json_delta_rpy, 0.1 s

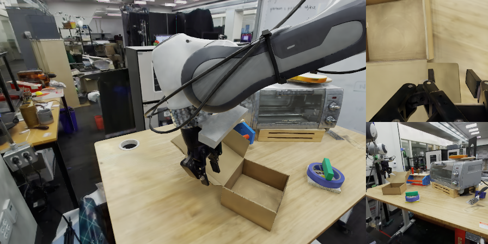R 550 373 129, -21 -24 -95, -29 94 -17, 44. Camera 266 634 475, 76 -47 -44, -52 -85 0

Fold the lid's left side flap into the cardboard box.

{"arm": {"position": {"x": 1.1, "y": -6.0, "z": 3.0}, "rotation": {"roll": 2.4, "pitch": 0.5, "yaw": 1.2}}}
